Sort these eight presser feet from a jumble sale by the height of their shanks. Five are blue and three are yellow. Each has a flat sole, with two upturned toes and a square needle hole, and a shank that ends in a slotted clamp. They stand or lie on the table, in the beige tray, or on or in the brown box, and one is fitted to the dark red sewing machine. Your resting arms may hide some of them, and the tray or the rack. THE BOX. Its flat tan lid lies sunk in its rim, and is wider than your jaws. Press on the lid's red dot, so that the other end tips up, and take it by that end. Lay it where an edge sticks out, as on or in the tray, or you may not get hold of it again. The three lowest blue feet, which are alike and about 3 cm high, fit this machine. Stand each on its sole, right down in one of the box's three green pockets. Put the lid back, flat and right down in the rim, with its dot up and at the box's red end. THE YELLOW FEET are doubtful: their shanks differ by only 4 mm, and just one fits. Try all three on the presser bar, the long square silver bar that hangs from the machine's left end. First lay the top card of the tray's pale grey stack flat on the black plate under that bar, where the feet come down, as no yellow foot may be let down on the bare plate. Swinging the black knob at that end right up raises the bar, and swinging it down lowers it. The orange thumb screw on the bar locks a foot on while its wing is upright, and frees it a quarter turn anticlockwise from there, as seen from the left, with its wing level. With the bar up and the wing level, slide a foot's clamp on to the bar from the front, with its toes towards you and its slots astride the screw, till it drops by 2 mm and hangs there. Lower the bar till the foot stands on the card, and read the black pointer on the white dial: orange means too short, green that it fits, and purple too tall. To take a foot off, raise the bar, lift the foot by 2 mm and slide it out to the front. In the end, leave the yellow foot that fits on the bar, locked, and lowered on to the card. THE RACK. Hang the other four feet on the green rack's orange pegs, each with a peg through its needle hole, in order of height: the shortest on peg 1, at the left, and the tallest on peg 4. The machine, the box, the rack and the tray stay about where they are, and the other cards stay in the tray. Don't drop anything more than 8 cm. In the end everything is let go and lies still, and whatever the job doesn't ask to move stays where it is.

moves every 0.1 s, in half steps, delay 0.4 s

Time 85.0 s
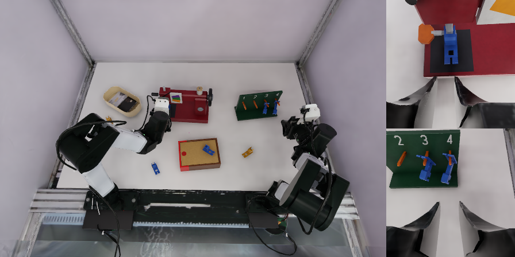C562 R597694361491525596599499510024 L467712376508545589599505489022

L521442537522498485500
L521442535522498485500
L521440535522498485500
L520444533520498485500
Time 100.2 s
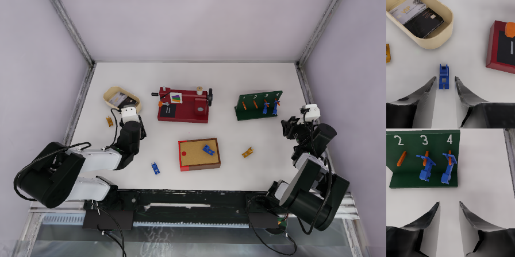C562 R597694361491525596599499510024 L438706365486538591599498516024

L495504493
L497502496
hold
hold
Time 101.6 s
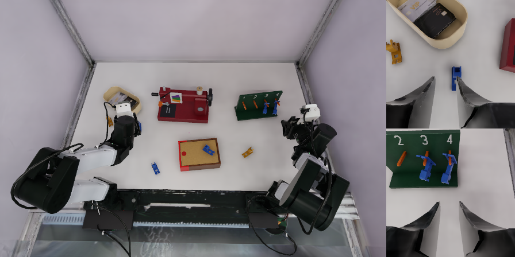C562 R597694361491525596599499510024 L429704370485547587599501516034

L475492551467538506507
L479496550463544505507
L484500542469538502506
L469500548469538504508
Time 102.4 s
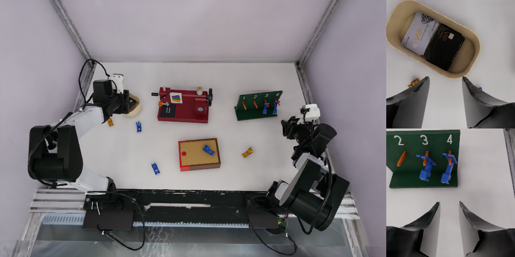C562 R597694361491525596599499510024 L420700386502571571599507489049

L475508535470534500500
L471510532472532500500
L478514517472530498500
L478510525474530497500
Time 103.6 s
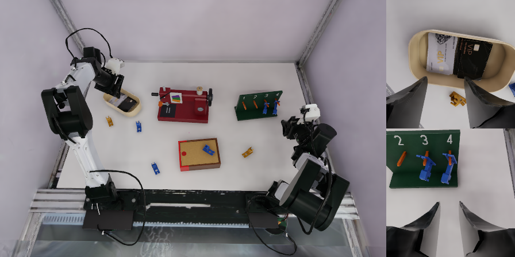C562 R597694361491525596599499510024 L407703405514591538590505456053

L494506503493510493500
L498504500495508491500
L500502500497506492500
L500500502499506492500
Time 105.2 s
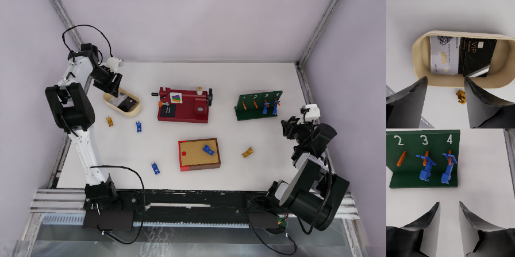C562 R597694361491525596599499510024 L405704407519593530586499450053

L498542502502502500506
L498554500500502500506
L498548498
L498540502
L498536502
L498530500
L499532496
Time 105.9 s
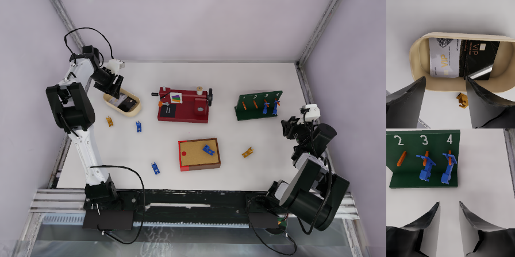C562 R597694361491525596599499510024 L405708407519593530586498449059

L499532496
L499534496
L499534496
L499536496
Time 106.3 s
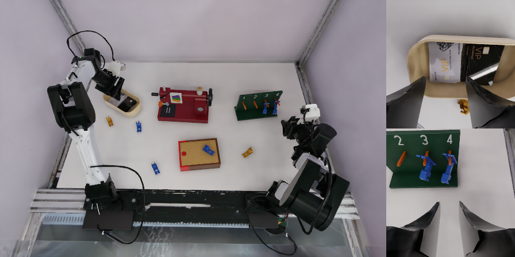C562 R597694361491525596599499510024 L405711407519593531586499449059

L499536496
L499530496
L499524496
L499518494
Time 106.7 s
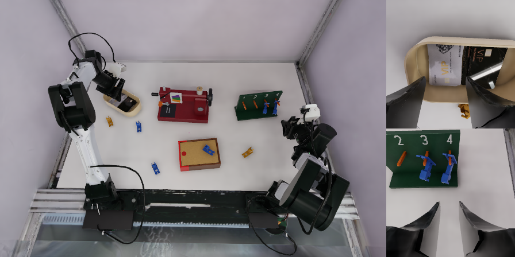C562 R597694361491525596599499510024 L405713407519593531586499449059

L499518494
L499518492
L499516492
L499514494
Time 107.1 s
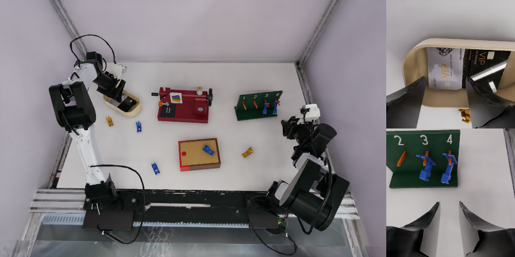C562 R597694361491525596599499510024 L405715408519593531586499449059

L498506498
hold
hold
hold
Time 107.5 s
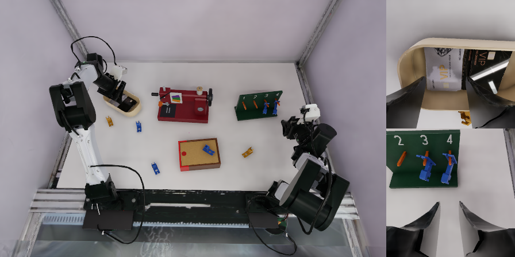C562 R597694361491525596599499510024 L405717406520593530586498449059

hold
hold
hold
hold
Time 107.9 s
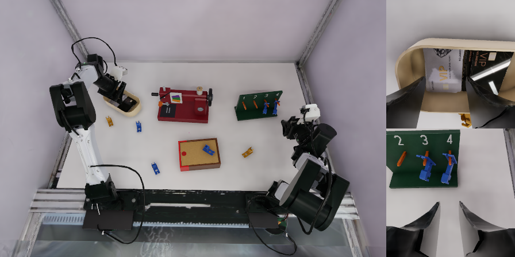C562 R597694361491525596599499510024 L405717407520593530586499449059

L504498501500498500500
L506500499
L506504499
L506506501
L506502503
L505502505
L505502505
L506502503
L506502503
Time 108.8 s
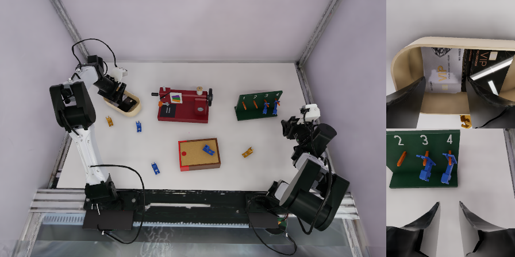C562 R597694361491525596599499510024 L405718406520593530586498449059

L506502503
L506502503
L506502503
L506502501
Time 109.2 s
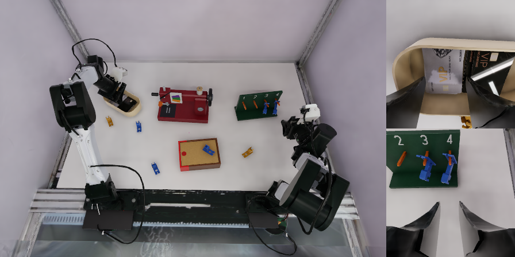C562 R597694361491525596599499510024 L405718407519593530586499449059

L506502501
L504502499
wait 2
L500496498
L500492498
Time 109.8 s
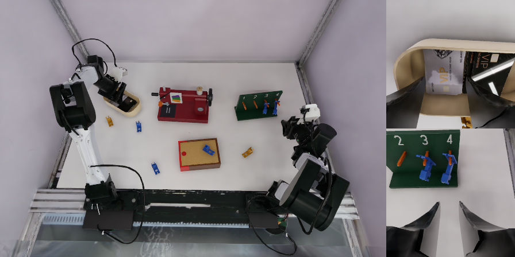C562 R597694361491525596599499510024 L405718407519593531586499450059

L500490498
L502488498
L502488498
L502490498
L502490498
L502490498
L502490498
L502490498
L500490498
L502490498
L500490498
L500490500
L497492504
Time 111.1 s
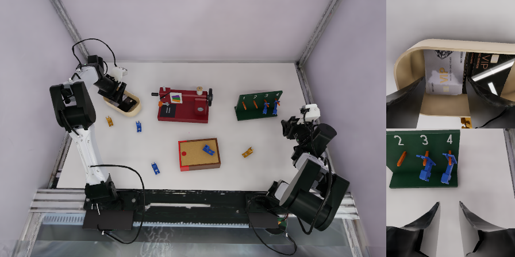C562 R597694361491525596599499510024 L405718407519593531587499450059

L497490506
L497492508
L497492508506500503500
L497492510506500503500
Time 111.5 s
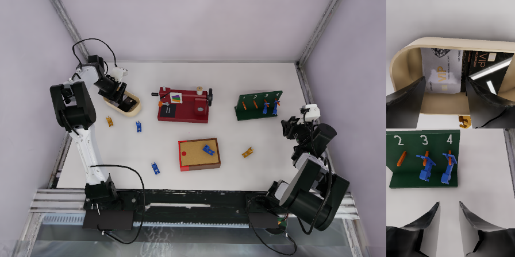C562 R597694361491525596599499510024 L406718406519594529587498450059

L497492510506500503500
L497494508506500501500
L497496508506500501500
L499498506
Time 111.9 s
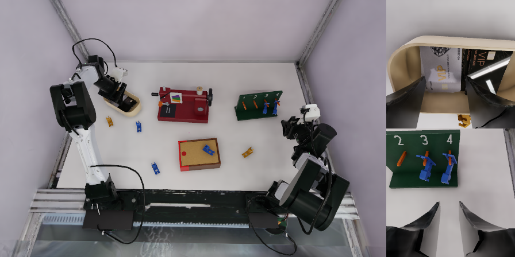C562 R597694361491525596599499510024 L406718405519594529587497450059

L500504500
L501512494
L501516490
L502518488
L502516488
L502514488
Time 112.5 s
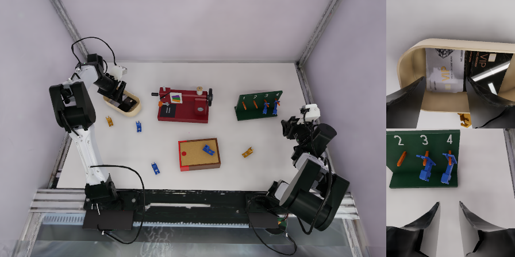C562 R597694361491525596599499510024 L405716407519593532587500450059

L502514488
L501512490
L501506494
hold
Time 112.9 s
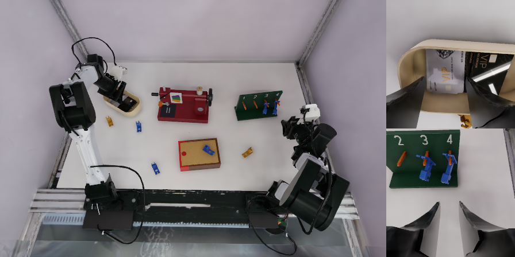C562 R597694361491525596599499510024 L405717407519593532587500450059

hold
hold
hold
L500502498500500500495
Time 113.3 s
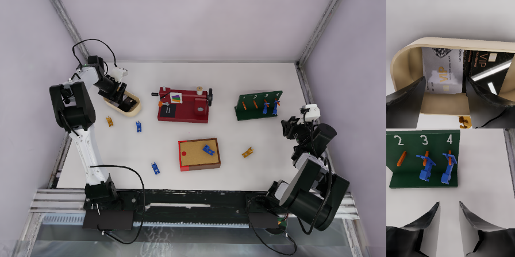C562 R597694361491525596599499510024 L406718406519593531587499450059

L500502498500500500495
L500502498500502500495
L500502500500500500495
L500502500498500500495
L500502500498502500495
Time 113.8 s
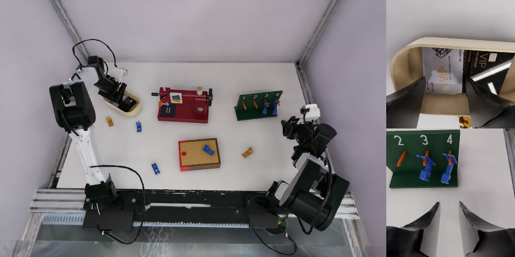C562 R597694361491525596599499510024 L406718406519593532587499450055

L500502500498500500508
hold
L502498500
L500494502
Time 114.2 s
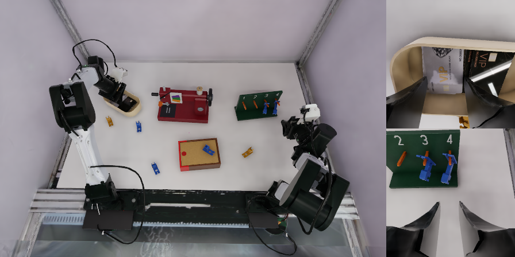C562 R597694361491525596599499510024 L406718406519593532587499450053

L499490504
L499486506
L499484508
L499486508
L499486508
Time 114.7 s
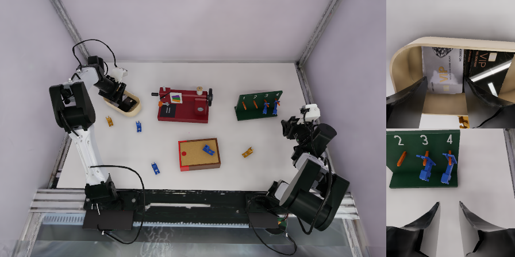C562 R597694361491525596599499510024 L406718406519593531587499450053

L499482508
L499476508
L499474506
L499470506
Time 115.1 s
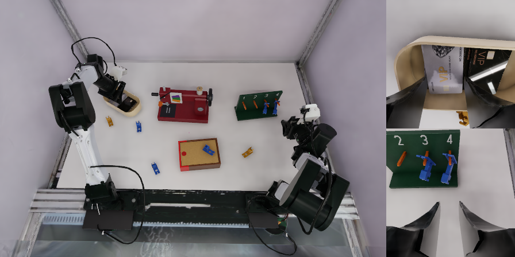C562 R597694361491525596599499510024 L406716406519593531587499450053

L499468504
L499466504
L500462502
L500452502
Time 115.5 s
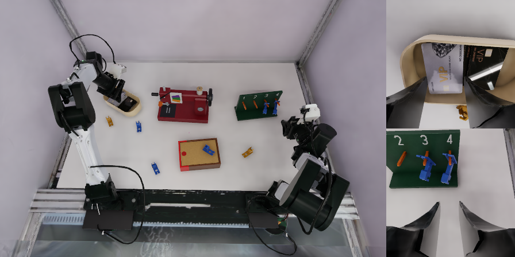C562 R597694361491525596599499510024 L405713407519593531587499450053

L500444502
L500454502
L500466502
L500480498
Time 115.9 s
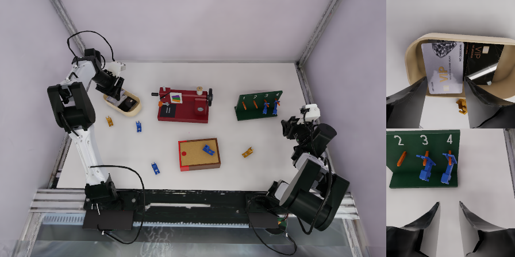C562 R597694361491525596599499510024 L405709407519593530587498450053

L500482500
L499482504
L499482506
L499482506
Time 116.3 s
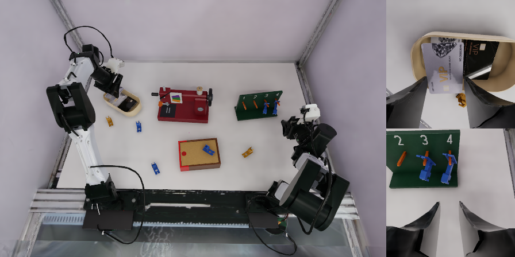C562 R597694361491525596599499510024 L405706407519594529587498450053

L499484506
L500490502
L500494500
hold
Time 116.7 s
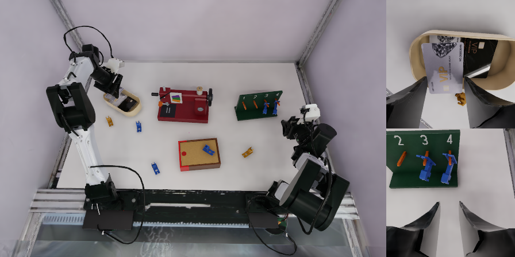C562 R597694361491525596599499510024 L405705407519594530587498450053

hold
hold
hold
L517498482506498499500
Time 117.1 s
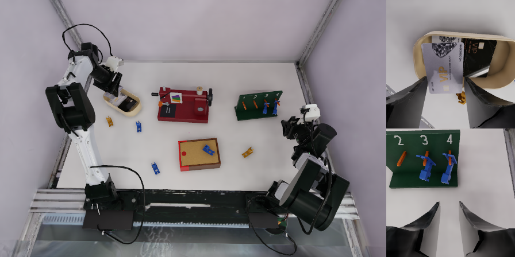C562 R597694361491525596599499510024 L405703407519593531587499450053

L531494464512496498500
L550492444519492494500
L562486448525490493500
L564490460529488492500
L563498464530486490500
L565506464530484490500
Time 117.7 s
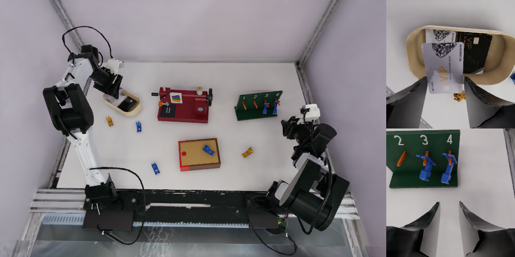C562 R597694361491525596599499510024 L409702400519593532587499451053

L565508464530482488500
L567504467530482488500
L567502471532480490500
L564504472532478490500
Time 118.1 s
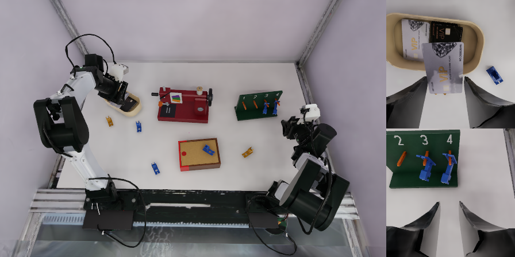C562 R597694361491525596599499510024 L419698389521587544589502454053

L566508473532478490500
L566510475532476488500
L564510476532476488500
L567510481532474488500
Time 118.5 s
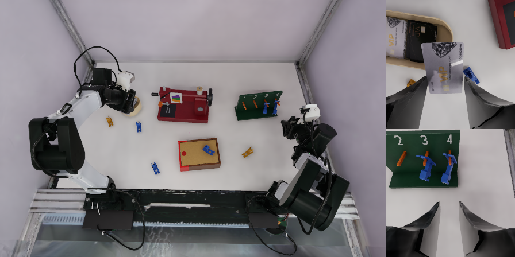C562 R597694361491525596599499510024 L431697380522580556591504459053

L569508483532474488500
L567508485532472486500
L566512487532470486500
L564512488534468486500
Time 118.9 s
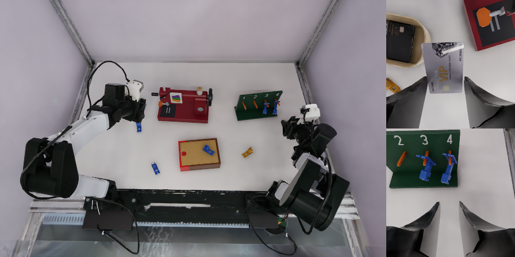C562 R597694361491525596599499510024 L443698372523570567593504464053

L566512493534468486500
L565514497534466484500
L563518500534464484500
L561524500532464486500
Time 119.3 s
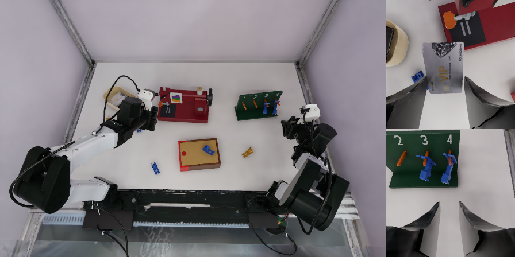C562 R597694361491525596599499510024 L457699366523560577595504468053

L559526508534464486500
L560522518536464485500
L545516524532468484500
L523504554526472485500
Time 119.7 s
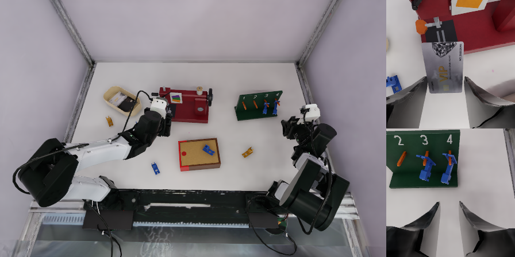C562 R597694361491525596599499510024 L471700363520548585597503475053

L507486580522476483500
L496484576518480486500
L488498571513484492500
L490510557506492497500
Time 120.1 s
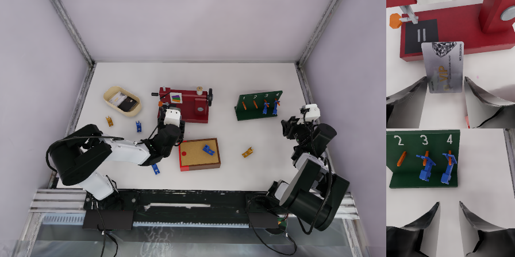C562 R597694361491525596599499510024 L481706363515538591598505482053

L492516555504494501500
L494516548
L497516540
L497514538
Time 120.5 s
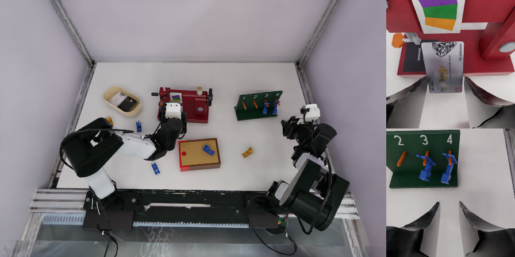C562 R597694361491525596599499510024 L482703373510532594599498490053

L497512538
L495512536
L494518529
L492520529502498502508
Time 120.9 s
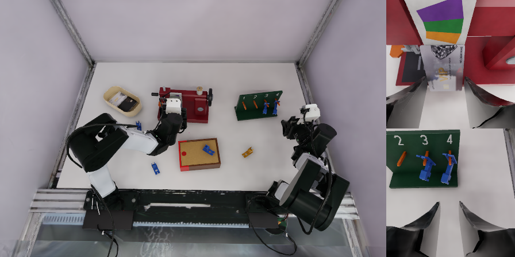C562 R597694361491525596599499510024 L482704378510532594600499490053

L493522525
L500500500500500500500
L500500500500500500508
hold
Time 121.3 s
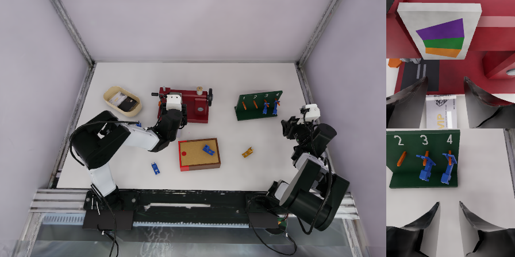C562 R597694361491525596599499510024 L482703381510531594600498490052

L496504501
L498506502500498500508
L498506502
L498506502
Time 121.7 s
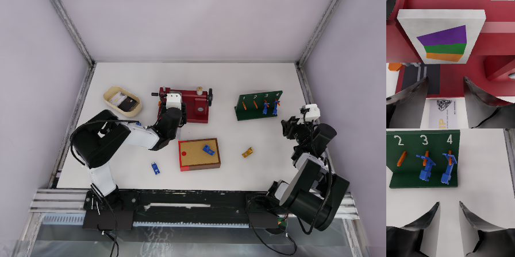C562 R597694361491525596599499510024 L482703382510531594599498490050

L500504502
L500504502
L500504502
L500504502
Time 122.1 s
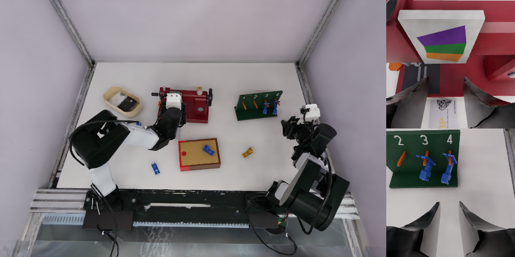C562 R597694361491525596599499510024 L482703382510532594599498490048

L500504502
L500504502
L498504502
L498506502
L496508501
L498506500
hold
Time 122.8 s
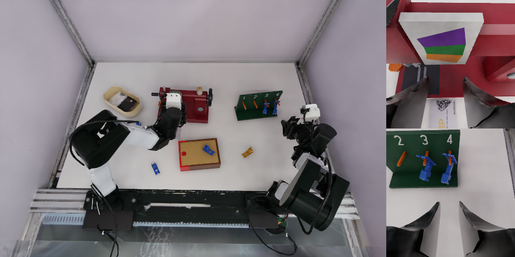C562 R597694361491525596599499510024 L482702382510531595599498490048

hold
hold
L493506477492504503514
L488514452484506502500
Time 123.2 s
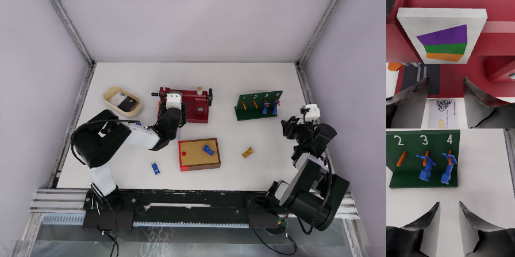C562 R597694361491525596599499510024 L482703382509531595600498491048

L478526426469506504506
L470532407459508507500
L473534414461508507500
L475546418452506510505
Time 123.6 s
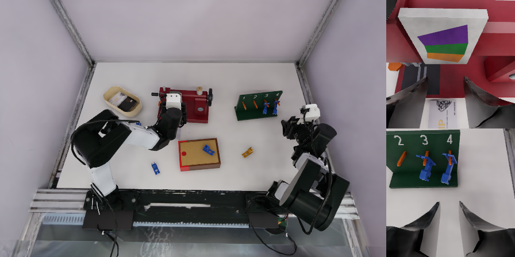C562 R597694361491525596599499510024 L481704382509532594600498491061

L475560418444506513505
L479554433450504513505
L493534451450502509500
L504518468449498507500
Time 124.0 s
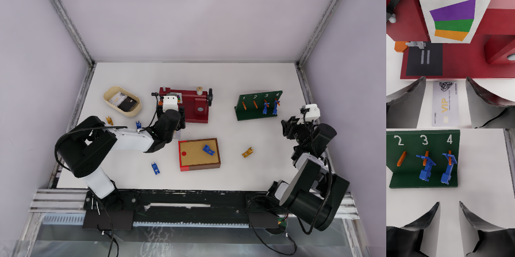C562 R597694361491525596599499510024 L479704373511544589599495490059

L507520477455498506500
L499538476461500507500
L480554467468500512500
L474552470476500511500
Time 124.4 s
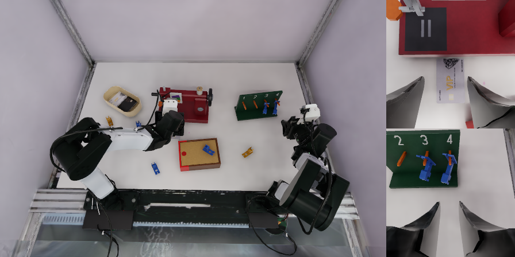C562 R597694361491525596599499510024 L479709367509562578600498491063

L481538479485500506500
L486530486489500505500
L484534486490500503500
L485536488490500503500
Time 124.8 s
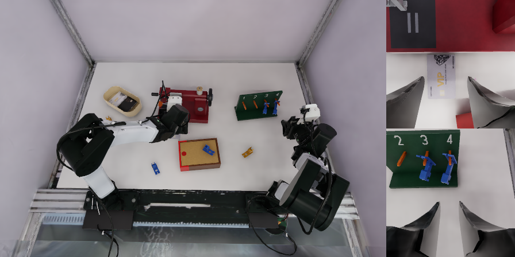C562 R597694361491525596599499510024 L481712365507571570600498491063

L485534488492500503500
L484530488492500503500
L482526485492500503500
L482522485492500503500
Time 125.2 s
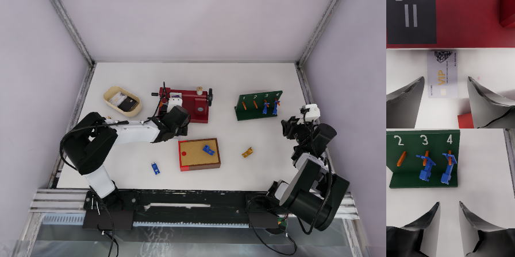C562 R597694361491525596599499510024 L481714365507572569600499491063

L482522485492500503500
L480522485492500503500
L480522485492500503500
L482520487492500503500
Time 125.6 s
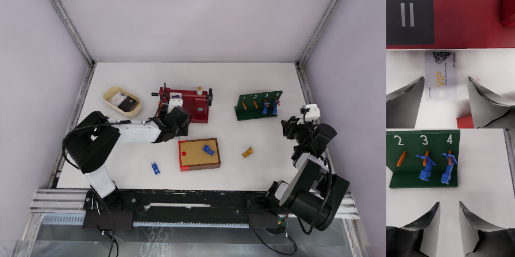C562 R597694361491525596599499510024 L481715365507572569600499491063

L491510493
L497504496
L499502496
L497502496
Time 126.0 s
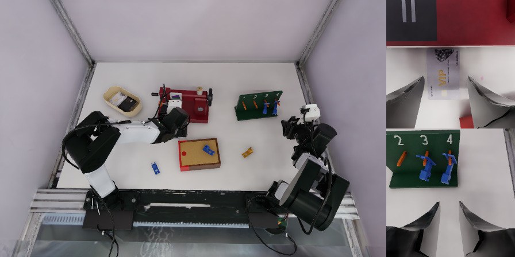C562 R597694361491525596599499510024 L479717364506574567600499492063

L497502496
L497502496
hold
hold
